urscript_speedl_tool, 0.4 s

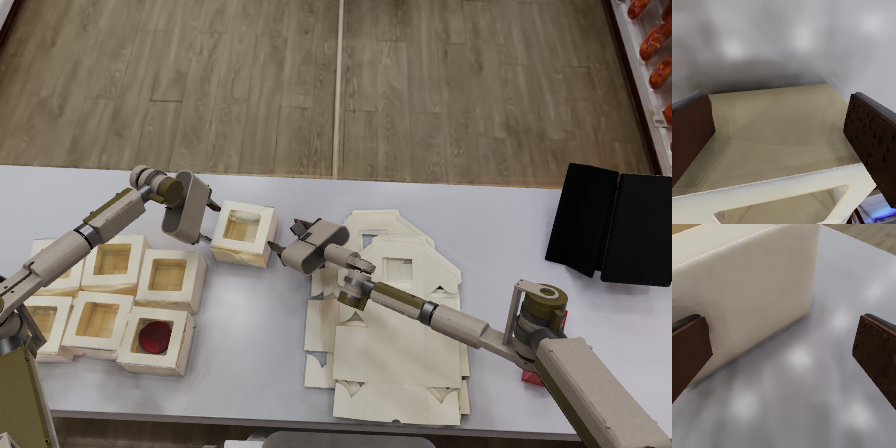R -108 1228 618, -61 59 53, 69 7 72, 84. L -291 1216 639, 29 95 14, 16 -20 97, 78. Camera 1284, 1 88 47, 100 -2 0

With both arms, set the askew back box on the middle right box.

speedl(in_tool([0.006, -0.005, 0.009, 0.00, 0.01, 0.00]), a=5) # right
rq_move(0) # right
speedl(in_tool([0.001, 0.001, -0.002, 0.00, 0.00, 0.00]), a=5) # left
rq_move(24) # left
